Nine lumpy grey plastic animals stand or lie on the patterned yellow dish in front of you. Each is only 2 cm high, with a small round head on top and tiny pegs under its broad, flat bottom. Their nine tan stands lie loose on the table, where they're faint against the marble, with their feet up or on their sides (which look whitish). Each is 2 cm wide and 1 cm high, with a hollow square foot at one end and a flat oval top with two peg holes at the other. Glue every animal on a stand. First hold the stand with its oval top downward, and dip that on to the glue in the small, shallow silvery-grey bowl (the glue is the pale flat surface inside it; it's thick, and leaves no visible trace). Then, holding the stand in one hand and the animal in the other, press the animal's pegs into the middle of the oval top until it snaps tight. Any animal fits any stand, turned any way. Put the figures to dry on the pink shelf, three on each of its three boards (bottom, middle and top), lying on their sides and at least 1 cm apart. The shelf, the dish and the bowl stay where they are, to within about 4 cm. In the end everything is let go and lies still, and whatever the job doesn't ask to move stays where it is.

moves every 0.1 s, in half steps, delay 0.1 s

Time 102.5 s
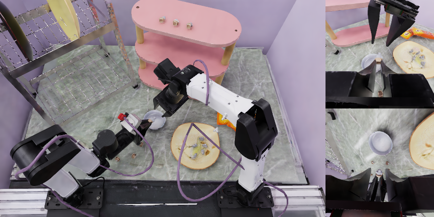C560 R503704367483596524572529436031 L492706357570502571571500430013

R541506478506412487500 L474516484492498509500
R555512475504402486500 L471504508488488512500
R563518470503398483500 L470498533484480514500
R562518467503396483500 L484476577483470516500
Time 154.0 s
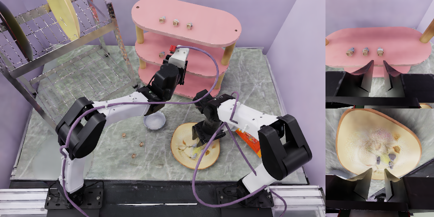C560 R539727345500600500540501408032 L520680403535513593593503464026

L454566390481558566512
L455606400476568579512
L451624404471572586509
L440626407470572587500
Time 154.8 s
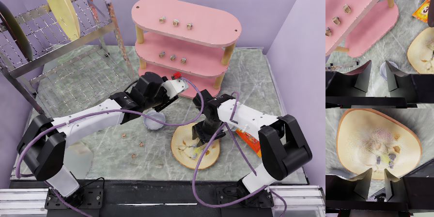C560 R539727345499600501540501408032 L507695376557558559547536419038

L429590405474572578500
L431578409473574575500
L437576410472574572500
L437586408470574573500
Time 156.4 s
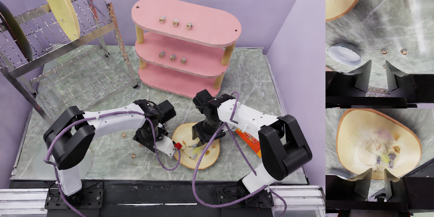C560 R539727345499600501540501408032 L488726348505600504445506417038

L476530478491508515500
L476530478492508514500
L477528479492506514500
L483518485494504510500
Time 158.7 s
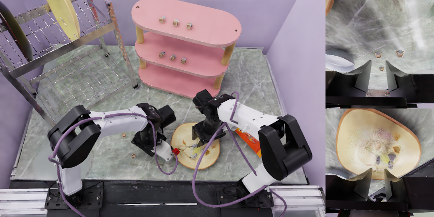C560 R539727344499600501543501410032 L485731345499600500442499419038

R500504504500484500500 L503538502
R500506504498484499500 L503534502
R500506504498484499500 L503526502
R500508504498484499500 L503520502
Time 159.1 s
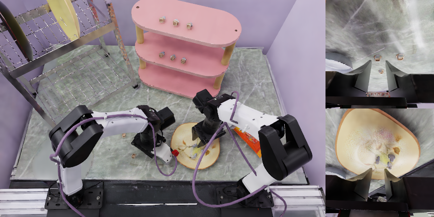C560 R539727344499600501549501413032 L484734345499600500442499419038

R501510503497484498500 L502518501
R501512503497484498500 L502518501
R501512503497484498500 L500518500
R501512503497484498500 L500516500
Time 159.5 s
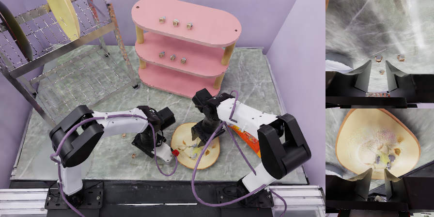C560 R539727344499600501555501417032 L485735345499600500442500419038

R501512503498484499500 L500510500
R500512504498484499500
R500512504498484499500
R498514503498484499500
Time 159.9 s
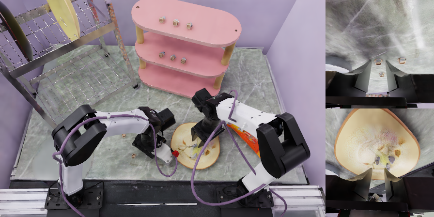C560 R539727344499600501561501421032 L485737345499600500442500419038

R500514504498484499500
R497518505498484499500
R498520503498484499500
R497528505498488499500
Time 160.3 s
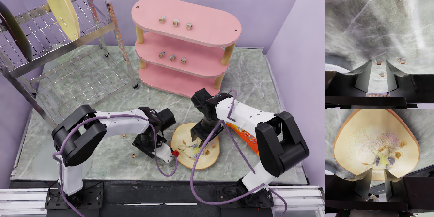C560 R539728344499600501566501425032 L485737345499600500442500419038

R497532505498492499500
R499536502
R502540497
R504534493
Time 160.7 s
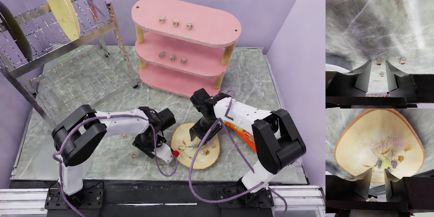C560 R539730346498600502569503428032 L485737345499600500442500419038

R506530487493498496500
R507526485493498496500
R508524484493498496500
R508522484493498496500
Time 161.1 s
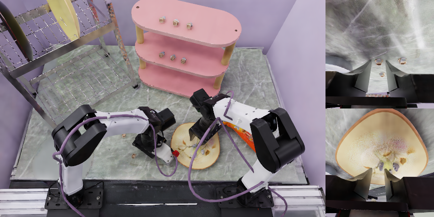C560 R538731347498600503569504428032 L485737345499600500442500419038

R508522484491498495500
R508520484493500496500
R505514489
R503506495
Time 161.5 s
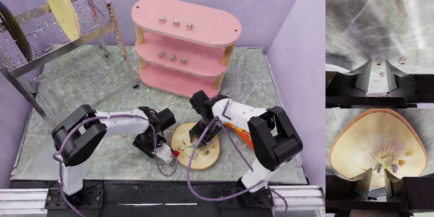C560 R539734345500600500569500428032 L485737345499600500442500419038

hold
R498498503
hold
hold
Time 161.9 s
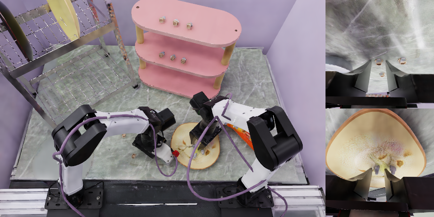C560 R539735345500600500569500428032 L485737345499600500442500419038

R499498502500500500473 L500500500500500500471
R499498502500500500473 L500498500500500500471
R499498502500500500482 L500500500500500500479
hold
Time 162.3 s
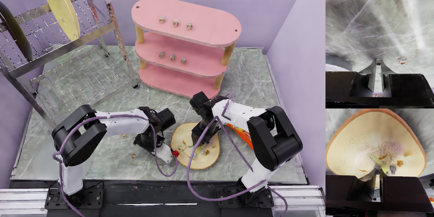C560 R539735345500600500569500428009 L485737345499600500442500419013

hold
hold
L500500500501500498505
hold
R498498503
R498498503
R498498503
R498498503
R498498503
R498498503
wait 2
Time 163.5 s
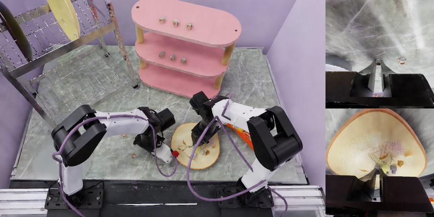C560 R539734345500600500569500428009 L485737345499600500442500419013

hold
hold
R502474497498498499500
R502448492496496500500
R500428493501486517500
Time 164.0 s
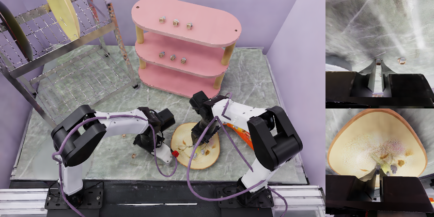C560 R539733346500600500569500428009 L485737345499600501442500419013

R499416490506474532500
R503418490515462556500 L495476497498498503500
R508426498523456575500 L488452493496496507500
R518444494525452583500 L500434516496476507500
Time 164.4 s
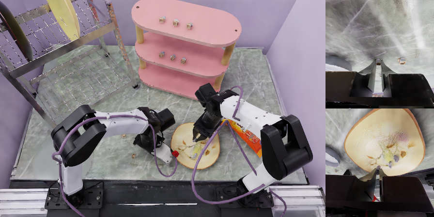C560 R538722347484599506575516436009 L484736345499600500442499419013

R519456488525450586500 L514418542497458505500
R513462494528454580500 L540426585501432503500
R509462501531460575500 L544454609496414507500
R506470501526468561500 L538490614492412509500
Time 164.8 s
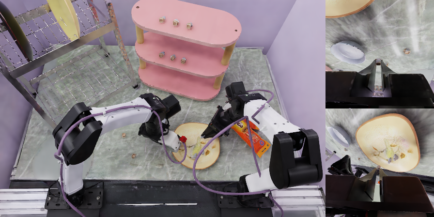C560 R545716348451587509573547450009 L491724353502600503456503410013

R503480499520476547500 L536506606490420508500
R499490495511484535500 L525518574492442505500
R497490493507490527500 L518526551495460504500
R495490492505494522500 L502544520495476504500
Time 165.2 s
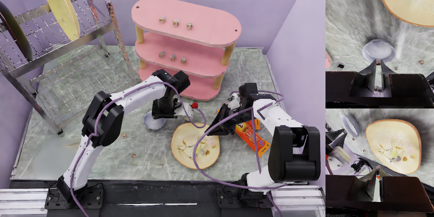C560 R547714350435575511567563461009 L499725372502600503490503401013

R496494491503496518500 L498556508495486504500
R495494490501498514500 L495554504495490504500
R495496490500498512500 L493552503496492502500
R495496490498500511500 L497548505496494502500
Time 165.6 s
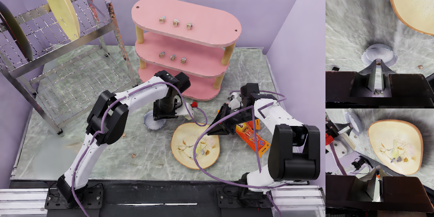C560 R547713350432573511566566464009 L499730372500600501496501400013

R495496490498500511500 L496544507499494502500
R496498491498500511500 L499534509
R498500492498500508500 L498528508
R499500495 L498522508
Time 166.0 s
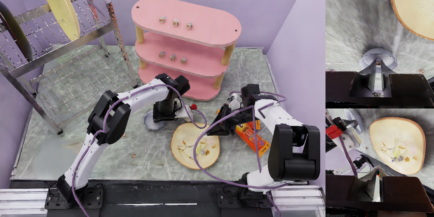C560 R546713349430571511563568464009 L499733372499600500496500400013

L498518508
L498516508
L496516507
L496516507
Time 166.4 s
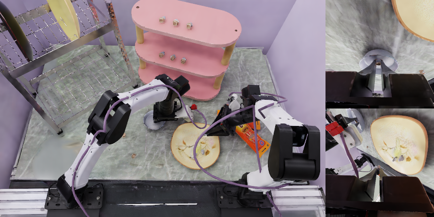C560 R546713349428569510562570464009 L499734372500600501497501400013

L496516507
L496514507
L497514505
L497514505
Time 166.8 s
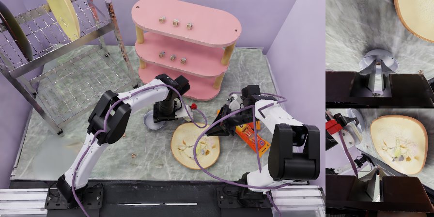C560 R546713349428569510562570464009 L499734372499600500498500400013

L497514505
L497514505
L497514505
L497514505
L497514505
L497514505
L497514505
R481490507506496513500 L498488503
R464478513514490527500 L500462504
R434464521525482548500 L512438500500500481500
R412452529534474563500 L524414496502500459500
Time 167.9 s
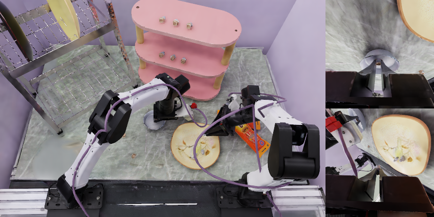C560 R545712349425566510559573465009 L499734373499600501499500400013

R400448530536472571500 L534392486501498428500
R399444532535474573500 L549368485506496401500
R410444529528476569500 L551354489517494384500
R418442527526476565500 L555352494526492373500
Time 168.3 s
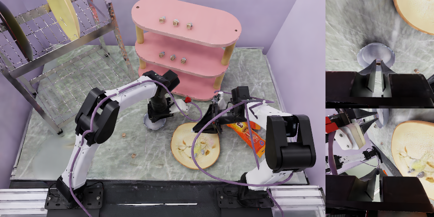C560 R533710351409542507539589479009 L497729371521598497505496400013

R428442522527474556500 L550362483530494373500
R435444514526474549500 L545370476532496374500
R441446504528474543500 L540368466534504375500
R445446497528474535500 L534358460539508374500
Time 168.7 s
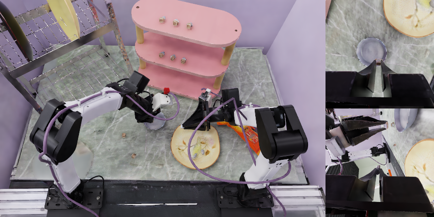C560 R523707354402519501519597487009 L494720365564576509516498401013

R450450490526478530500 L526346450537514377500
R452452487526480527500 L516338439537520382500
R453460485523484523500 L513342440537524396500
R453466485519488519500 L509352440538524411500
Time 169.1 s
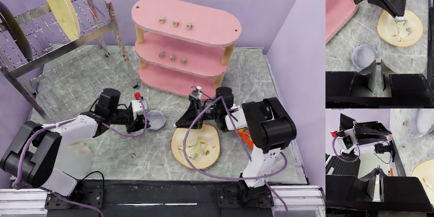C560 R516705354400507494507600493009 L492712357591537518520496402013

R447470487517490515500 L519382446531520430500
R443476489514494511500 L529408452524516445500
R448480497511498509500 L536436468517514464500
R456482504510502506500 L536464475510512480500
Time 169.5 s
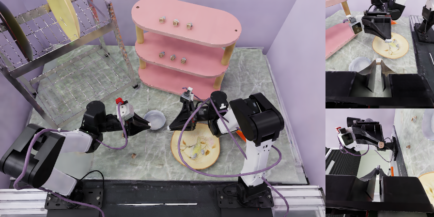C560 R510704350401502487503600495009 L493704352598508517517496402013

R469478512510504506500 L530462478512512488500
R476476516513504506500 L520462482512508491500
R481476516513504506500 L513464489514506492500
R482476515513504506500 L513466489514506492500
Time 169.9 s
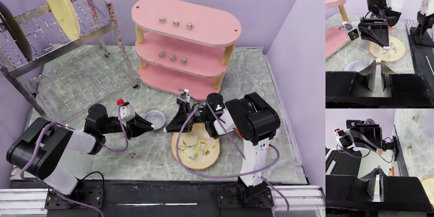C560 R507705349401502487503600494009 L495704351599504514514494401013

R482478515512504507500 L512466491514504492500
R483478513512502507500 L512468488513506494500
R484480511513502506500 L511472490510504495500
R490486508510502503500 L506476494509502496500
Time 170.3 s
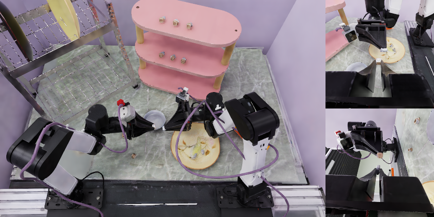C560 R506703350401501487501600497009 L496703350599503513513496401013

R495494504 L503480499508502495500
R499496502 L500486500
R500496500 L499496502
R501496498
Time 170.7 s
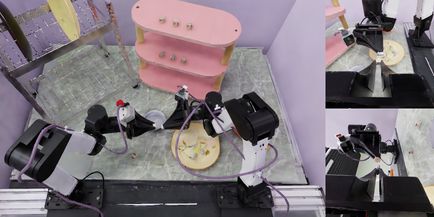C560 R505702351401500488500600499009 L497700349599500512512500401013

R501496498
R501496498
R501496498
R501496498
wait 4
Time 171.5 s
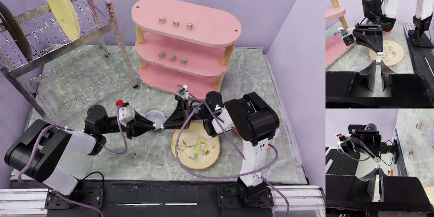C560 R505702351401500488500600500009 L497699349599500512512500401013

hold
hold
hold
hold
hold
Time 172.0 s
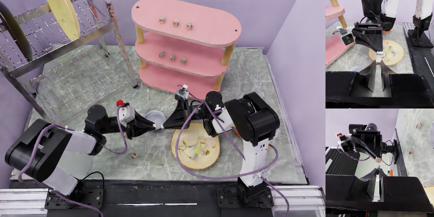C560 R505702351401500488500600501009 L497700349599500511511500401013

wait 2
R498502503
R494502506498502499500
R494502506
R495500504
R495500504
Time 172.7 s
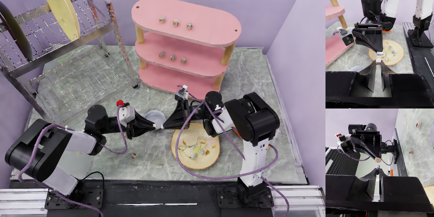C560 R505702351401500488501600499009 L497700349599500511511500401013

R496498507
R496498507
R496498507
R497498505
hold
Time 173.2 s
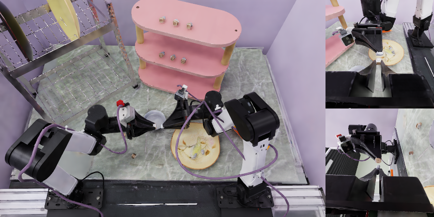C560 R504702351401500488501600499009 L497700349599500511511500401013

hold
hold
hold
hold
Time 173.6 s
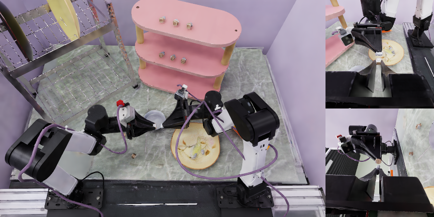C560 R504702352401500489500600500009 L497700349599500511511500401013

hold
R495502501500502500500
R488502504
R482502503
R482504503
R483506501
R483508501
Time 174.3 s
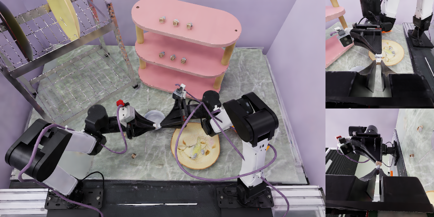C560 R502701352401500489500600501009 L497699349599500511511500401013

R482508499
R480508497
R487508499
R487508499
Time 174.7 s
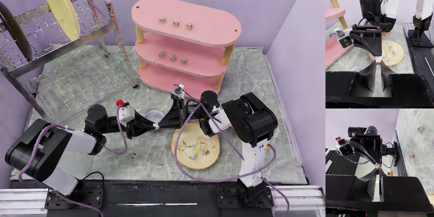C560 R500701352401500490500600501009 L497699349599500511511500401013

R488508497
R489508498
R489508498
R489506498
R490506497
R493504496
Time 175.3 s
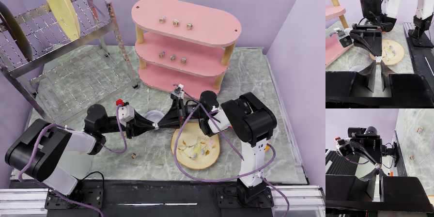C560 R500702352400501490500600500009 L497700350599500512512499401013

R493502496 L504498498
R493502496 L504498498
R493502496 L504498498
R493502496 L504498498
R493502496 L504498498
R493502496 L504498498
R493502496 L504498498
R493502496 L504498498
R493502496 L504498498
R493502496499500502524 L504498498
R493502496499500502524 L504498498
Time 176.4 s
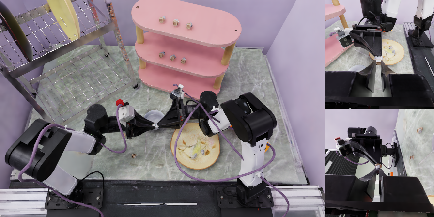C560 R500702352400501490501600500010 L496700350599500512512499401013

R495502497499498502520 L504498498
R509502505 L503496499
R514500511
R514498508
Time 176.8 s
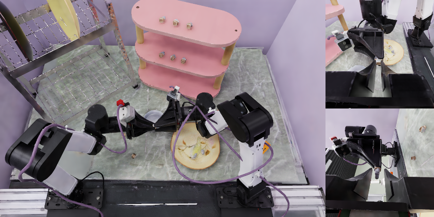C560 R497702350401500488500600500032 L497700349599501511511499401013

R510500506
R536506506499500497500 L483500508502492501500
R559510503498498496500 L466502517499486502500
R568530504496504488500 L458514557496462507500
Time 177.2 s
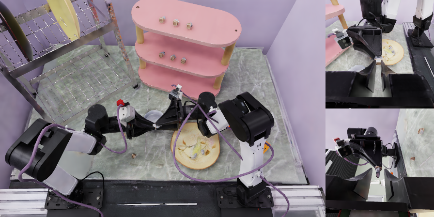C560 R499702352400500491500600500032 L497700349599501512512499401013

R567550498492508479500 L456524592491440511500
R553566486496514465500 L463536630484420518500
R546570481502518454500 L466546655479406523500
R550580472507518439500 L476546675482398526500
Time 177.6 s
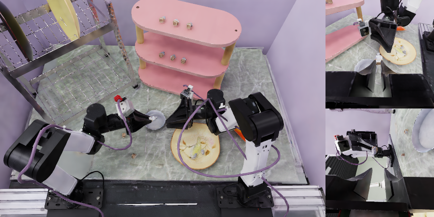C560 R508707356400508498508600498032 L493703361593506535536494407013

R556592466511516425500 L479554677481396528500
R568596450508506409500 L483556670483396527500
R580590438509498397500 L483548667487396525500
R592564434508486390493 L491536656494406517500
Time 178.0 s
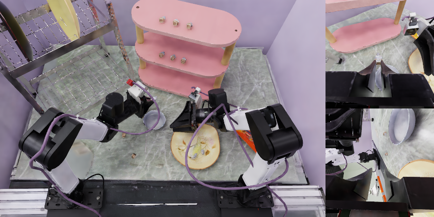C560 R514715355407536509537593503032 L494709386568519571573496432013

R602544424506476387493 L502530646500418512500
R610530415500468388495 L512524631505442503500
R615522406493464388500 L519522622510462499500
R619520408489464391500 L516520601512478496500
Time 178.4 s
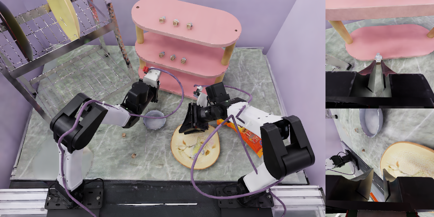C560 R525719352433574511575566512025 L499714407539522589592501460013

R620512414487466394500 L514514585516488493500
R608512430494464403500 L503514560514492492500
R597514444497462409500 L500512542513496494500
R576528452497470428500 L491508530512496496500
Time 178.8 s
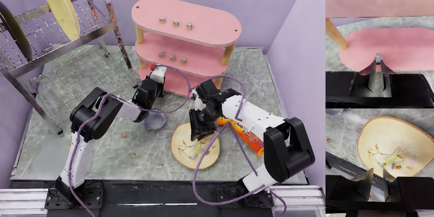C560 R536720345471596504593527523025 L504722417535520592593501464013

R558540455495478443500 L487504525510496495500
R544538462492486463500 L486498522510496495500
R535536462492490474500 L486494522510496495500
R531528465490492482500 L488486521510496495500
